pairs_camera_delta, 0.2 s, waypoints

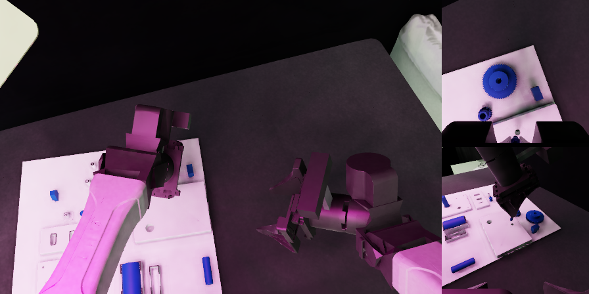R 87 114 687, -86 -8 50, 33 -84 44, 73. L -109 81 752, 6 3 100, 99 15 -6, 10. Camera 769, 1 -46 -89

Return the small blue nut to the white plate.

R: rotation rx=+0.0 ry=+0.1 rz=+0.1 grip=+1 | L: position x=+1 y=+4 z=+6 rotation rx=-1.5 ry=+0.3 rz=+0.5 grip=-10
